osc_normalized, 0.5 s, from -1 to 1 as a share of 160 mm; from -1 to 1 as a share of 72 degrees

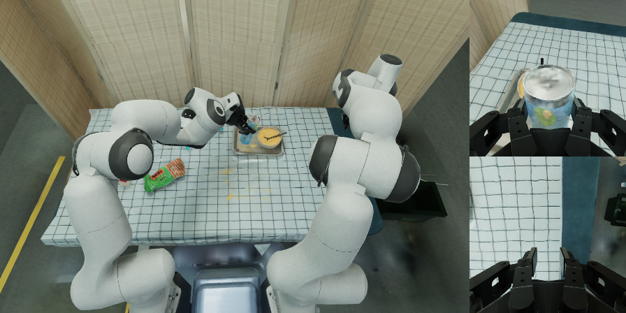R 587 -526 240, 0 0 -100, 3 -100 0, 30. L 629 -115 190, 14 -72 -68, -97 -22 4, 50. Camera -110 -26 1099, 54 -1 -84, -1 -100 1

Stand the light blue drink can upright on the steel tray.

[0.000, 0.000, 0.000, 0.000, 0.000, 0.000, 0.29, 0.223, 0.076, -0.285, -0.108, -0.032, -0.008, 0.76]
